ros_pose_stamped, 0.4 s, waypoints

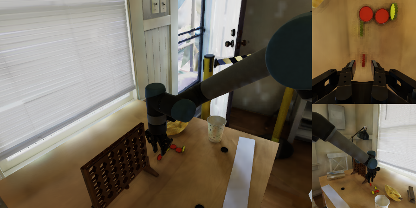R 722 -80 57, 0 0 -100, -99 17 0, 32. Camera 402 486 633, 43 -77 -47, -88 -46 -6
pose: {position: {x: 0.7222, y: -0.0799, z: 0.0567}, orientation: {x: -0.645, y: 0.764, z: -0.001, w: 0.000}}
gripper: {position: 0.0317}

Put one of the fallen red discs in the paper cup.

pose: {position: {x: 0.7226, y: -0.0802, z: 0.0326}, orientation: {x: -0.645, y: 0.764, z: -0.002, w: 0.001}}
gripper: {position: 0.0259}
